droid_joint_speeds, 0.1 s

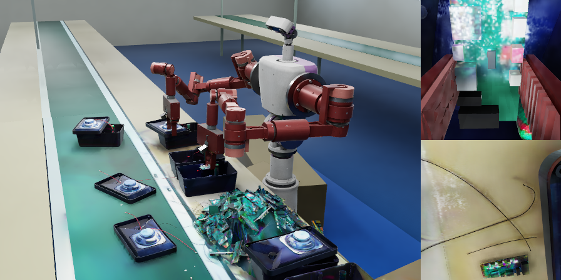R joints 157 -38 -126 -106 84 127 47, 387 -411 140, 1 0 -100, -3 -100 0, 92. L joints -2 94 4 -100 -89 86 -115, 330 -11 108, 4 1 -100, 19 -98 0, 31. Camera 945 1677 874, -32 -88 -34, -94 34 0

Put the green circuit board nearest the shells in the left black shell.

[0.00, 0.00, 0.00, 0.00, 0.00, 0.00, 0.00, 0.00, 0.15, -0.08, 0.04, 0.09, -0.02, -0.11, -0.09, 1.00]
